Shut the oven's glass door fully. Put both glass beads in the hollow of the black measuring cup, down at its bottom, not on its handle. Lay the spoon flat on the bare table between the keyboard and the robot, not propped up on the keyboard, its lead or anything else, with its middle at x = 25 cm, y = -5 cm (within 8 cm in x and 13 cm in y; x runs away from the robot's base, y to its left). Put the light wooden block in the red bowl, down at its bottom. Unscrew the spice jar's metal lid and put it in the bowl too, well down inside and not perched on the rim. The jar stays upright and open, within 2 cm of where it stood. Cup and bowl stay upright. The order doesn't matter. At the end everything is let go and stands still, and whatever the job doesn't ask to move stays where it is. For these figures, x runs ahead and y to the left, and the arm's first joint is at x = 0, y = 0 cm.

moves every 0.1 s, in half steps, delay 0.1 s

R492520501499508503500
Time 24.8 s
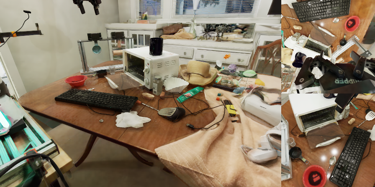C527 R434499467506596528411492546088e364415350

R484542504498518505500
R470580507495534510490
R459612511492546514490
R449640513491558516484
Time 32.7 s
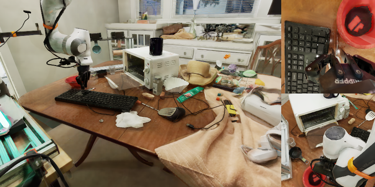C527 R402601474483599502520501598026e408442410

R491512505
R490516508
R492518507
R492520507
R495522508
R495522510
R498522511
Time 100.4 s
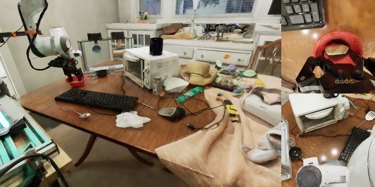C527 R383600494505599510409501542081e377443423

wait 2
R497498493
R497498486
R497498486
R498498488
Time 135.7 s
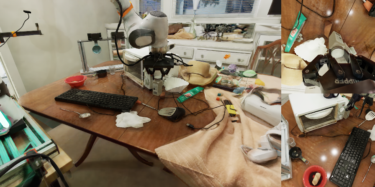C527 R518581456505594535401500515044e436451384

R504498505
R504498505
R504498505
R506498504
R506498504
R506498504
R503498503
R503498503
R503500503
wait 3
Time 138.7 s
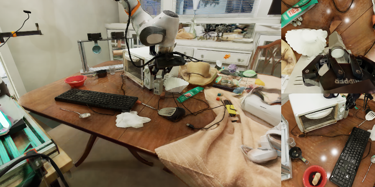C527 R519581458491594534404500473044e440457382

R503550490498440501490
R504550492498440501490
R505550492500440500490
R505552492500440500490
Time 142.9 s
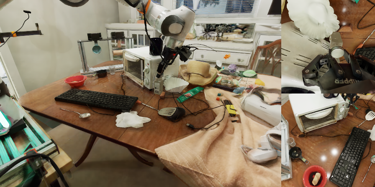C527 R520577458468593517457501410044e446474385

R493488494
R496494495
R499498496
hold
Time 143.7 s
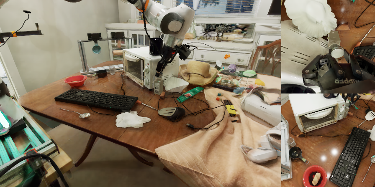C527 R519576457467593515457500410044e446472385

R502500506
R503500503
R503500503
R503500503
R503500503
R503500503
R503500503
R503500503
R503502503
R503502503
R503502501
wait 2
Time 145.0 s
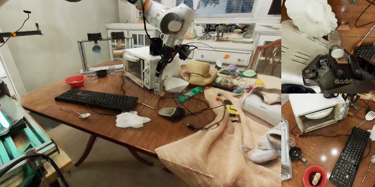C527 R519576457468593516457500410044e445471385

hold
R501484487500508500490
R503468473501516502490
R487452447500534500490
R466444425498548501490
R429452407496562501490
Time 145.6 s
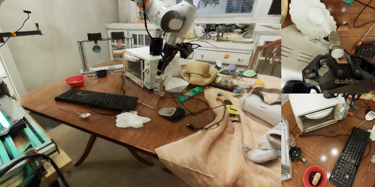C527 R522571454471593522446503416044e444465381

R395462396494568502490
R358474406493572505490
R319488416492574507490
R278508459492568512490
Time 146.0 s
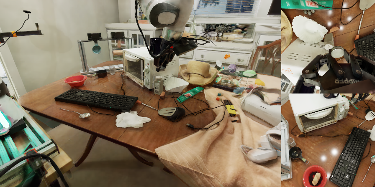C527 R518562444484593533419507442044e435447374

R250524493490560512490
R249534530487550511490
R277522555489542506490
R307504572492538501490
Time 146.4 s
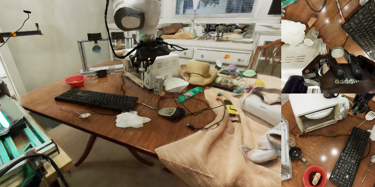C527 R487567449488593535405500468044e421432374

R327494581493536498490
R335494583495534498490
R337494584499534498490
R337498584501534497490
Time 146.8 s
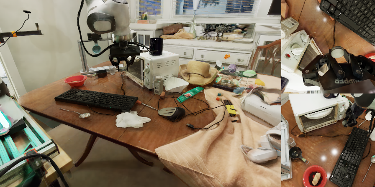C527 R463568463495593536401500486044e411427381

R336500582503532497490
R335504578504532499490
R333504579506532498490
R332506577510532498490
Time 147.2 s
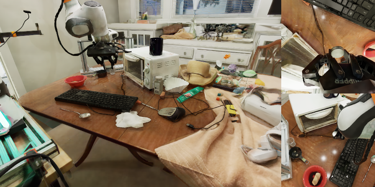C527 R444569473502593538400501502044e404426388

R329510579512532498490
R326516577515532499490
R324522578515530501490
R325528580518530502490
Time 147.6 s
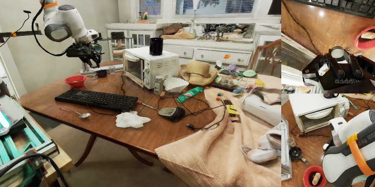C527 R418570485513590542402504521044e397429399

R326532582518530502490
R338550586518528504490
R347570587519526506490e376576621
R389586573515520505490e367576607
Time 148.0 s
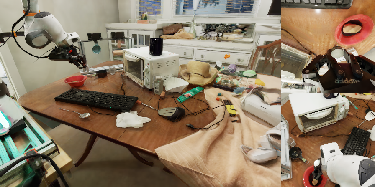C527 R395574493520586547407503536044e387436413

R420594562511512502490e376578591
R448572545509506501490
R469548531505502502490
R481530524
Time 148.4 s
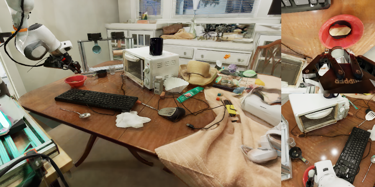C527 R387584498524584549409502542044e373443422

R484516521
R479512518502496506490
R473514514502496506490
R473516508500496506490
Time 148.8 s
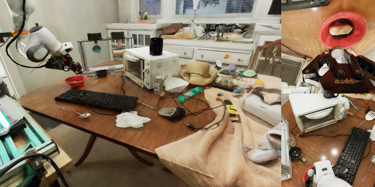C527 R388584500524583550409501542044e372444424

R480514503
R485510501
R492504501
hold
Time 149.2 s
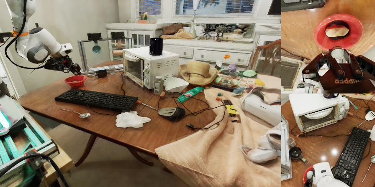C527 R385586501522584550409500541044e372446425

hold
hold
R504498499
hold
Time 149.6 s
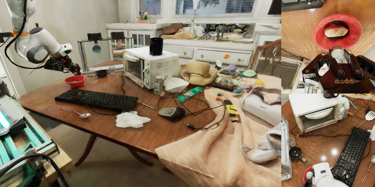C527 R385586501522584550409499541044e372446425

hold
hold
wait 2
R501520502
R502544506
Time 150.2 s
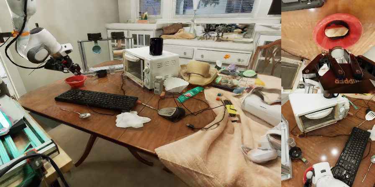C527 R385586501521584550409499541044e372446426

R505556507
R507564508
R503554509
R500544513
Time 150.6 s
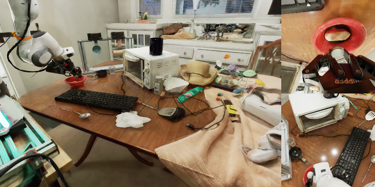C527 R386593501520585549408499540044e371450428

R501530515
R503520514
R504512511
R503506509
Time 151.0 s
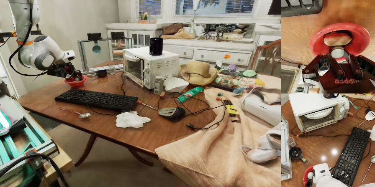C527 R385597502520585549409498540044e369453430

R503504507502502495514
R502504506502502495510
R502504506500502496510
R501504504
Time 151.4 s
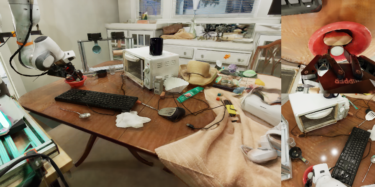C527 R385597502521584549409499540055e367454431

R503504503
R504502500
R504502499
hold
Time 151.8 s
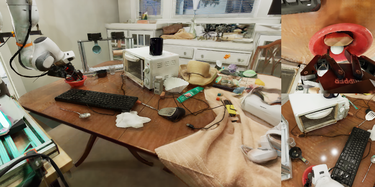C527 R385598503522584549409500541054e366455431

hold
hold
hold
R499498496
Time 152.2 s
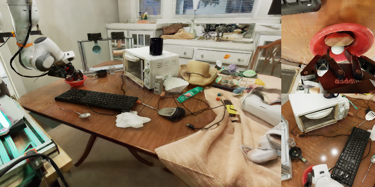C527 R386598503523584549409500542054e365455431

R499498492
R499498492
R499498492
R499498492
R499498492
R499498492
R498498494
R499498496
R497496499
R497496499
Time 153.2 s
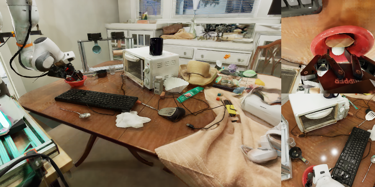C527 R386598502523584549409500541054e365455431

R498494501
R500494500
R503494501
R503494501
R503494501
R502496499
